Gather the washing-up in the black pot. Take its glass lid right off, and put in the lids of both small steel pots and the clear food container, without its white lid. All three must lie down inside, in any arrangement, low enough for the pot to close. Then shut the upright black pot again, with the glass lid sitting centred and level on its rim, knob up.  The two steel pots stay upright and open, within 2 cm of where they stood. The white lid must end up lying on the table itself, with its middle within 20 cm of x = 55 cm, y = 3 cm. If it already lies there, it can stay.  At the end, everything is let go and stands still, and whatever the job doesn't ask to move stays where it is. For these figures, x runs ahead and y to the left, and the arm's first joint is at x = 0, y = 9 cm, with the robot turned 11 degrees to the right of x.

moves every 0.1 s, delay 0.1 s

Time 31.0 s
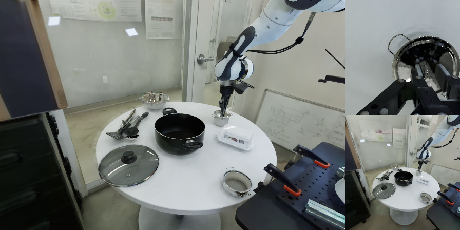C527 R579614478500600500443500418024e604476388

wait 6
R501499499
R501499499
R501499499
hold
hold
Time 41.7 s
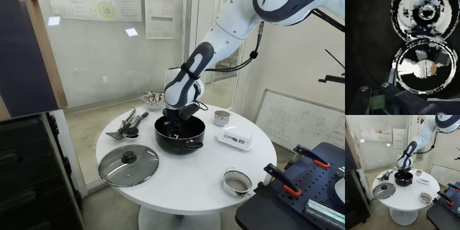C527 R505627432500600499444499417088e571485372

R500501502
R500501502
hold
hold
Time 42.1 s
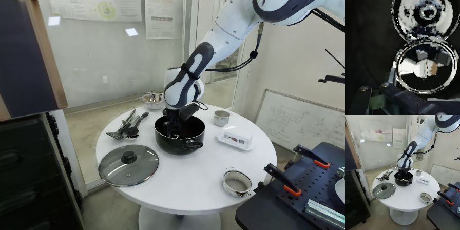C527 R505627432500600500444500417088e570485372

hold
R500485500499500499500
R500470500
R506451499497500496500
R514437496495500493500
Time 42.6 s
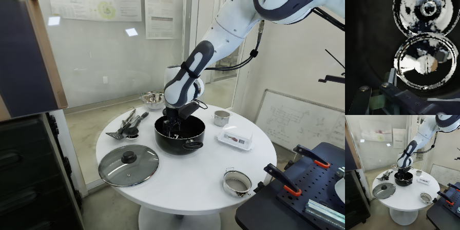C527 R504624433500600501444500417088e571483371

R535438491493500490500
R553445488491500489500
R575460484489500486500
R590473482488499485500
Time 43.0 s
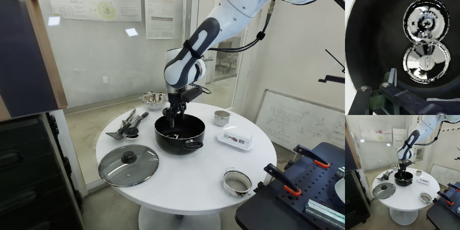C527 R512608433508600496443501418088e575472369

R598483481487498485500
R600488480486498485500
R599491479486498485500
R596492479486498485500
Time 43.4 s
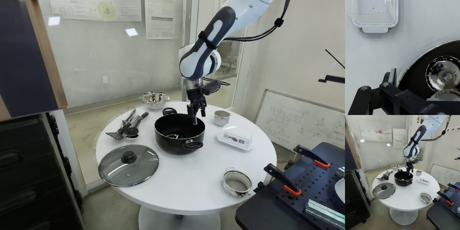C527 R541604430524596485442502419088e582464368

R594493479487498486500
R592494480487498486500
R587496481487498487500
R582498483487498488500
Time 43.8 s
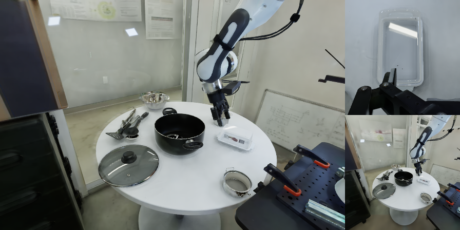C527 R571604425540588475442503419088e588461369

R564502486489498491500
R548505489490498493500
R527507493492498496500
R512510496494498497500
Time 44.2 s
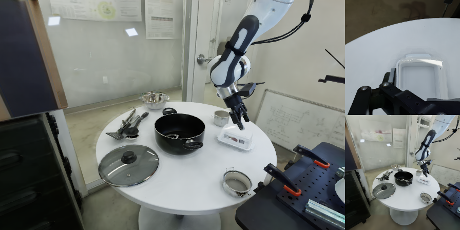C527 R592606421548581468442503419088e590460371

R503508499495498498500
R499506501496498499500
R497503503496498500500
R496501504497498500500
